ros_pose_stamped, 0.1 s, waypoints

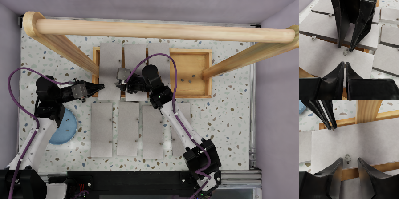R 459 66 90, 16 92 -35, 98 -19 -6, 26. L 440 135 122, 27 -94 -19, -96 -28 3, 5. Camera 378 -20 900, 1 -6 -100, -2 -100 5
right_pose: {position: {x: 0.4595, y: 0.0664, z: 0.0895}, orientation: {x: -0.643, y: -0.509, z: -0.427, w: 0.381}}
right_gripper: {position: 0.0264}
left_pose: {position: {x: 0.4404, y: 0.1351, z: 0.1218}, orientation: {x: 0.622, y: -0.454, z: 0.503, w: 0.392}}
left_gripper: {position: 0.0046}

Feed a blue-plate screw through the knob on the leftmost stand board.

right_pose: {position: {x: 0.4558, y: 0.0679, z: 0.1058}, orientation: {x: -0.548, y: -0.571, z: -0.413, w: 0.451}}
right_gripper: {position: 0.0261}
left_pose: {position: {x: 0.4402, y: 0.1352, z: 0.1220}, orientation: {x: 0.620, y: -0.457, z: 0.503, w: 0.392}}
left_gripper: {position: 0.0000}
